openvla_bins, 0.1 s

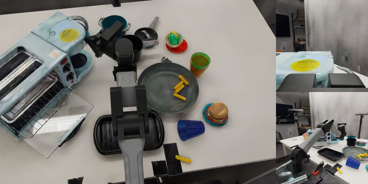R -196 -197 888, -83 -55 11, 53 -71 46, 0. Camera 830, 1 -52 -86

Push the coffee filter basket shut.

128 128 128 128 128 128 1
